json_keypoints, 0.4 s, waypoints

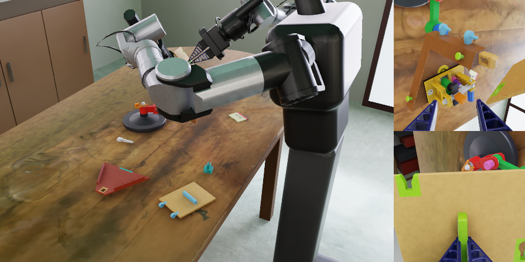R 420 -63 257, 69 34 -64, -66 -8 -75, 8. L 418 71 232, 11 -65 -75, 6 -75 66, 38. Camera -241 1130 788, 40 -76 -51, -88 -47 0
{"right": {"points": [337.5, -104.1, 333.3, 429.4, -61.8, 267.3, 411.2, -63.9, 246.4]}, "left": {"points": [404.2, 149.7, 321.9, 419.6, 49.6, 251.3, 415.9, 93.1, 212.7]}}

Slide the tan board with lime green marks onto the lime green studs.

{"right": {"points": [359.5, -75.0, 349.7, 455.3, -29.4, 292.6, 444.1, -30.9, 276.1]}, "left": {"points": [407.8, 150.9, 326.0, 426.2, 52.2, 255.1, 415.1, 89.7, 219.7]}}
